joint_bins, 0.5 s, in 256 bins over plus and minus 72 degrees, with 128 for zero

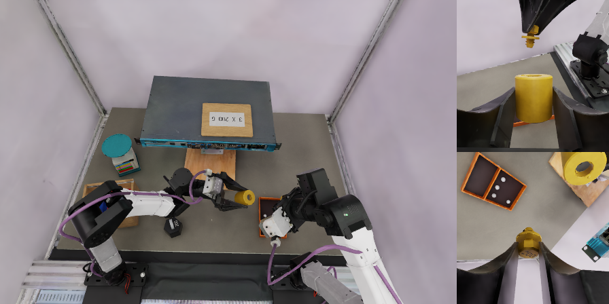R joints 23 49 70 -82 -12 -105, 170 -233 261, 34 38 -86, 67 55 50, 26. L joints -48 101 45 67 52 1, 198 -110 224, -18 -98 13, -97 16 -17, 46. Camera -140 -46 964, 57 -1 -82, 2 -100 3

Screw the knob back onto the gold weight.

147 135 132 138 124 123 0 128 128 128 128 128 128 0
